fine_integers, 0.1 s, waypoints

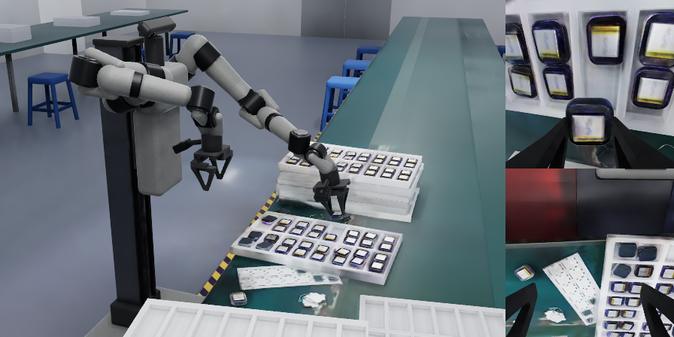R 296 -263 239, 0 -1 -100, 0 100 -1, 89. L 587 -2 85, 24 1 -97, -97 5 -24, 36. Camera 930 -1647 828, -33 88 -34, 94 35 0
29646,-26272,23866,-76,31373,-156,8910,58692,-168,8453,-20308,21415,-2374,3610

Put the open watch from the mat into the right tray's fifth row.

29686,-26232,23875,-42,31380,-38,8909,58692,-168,7453,-20285,21466,-2359,3046
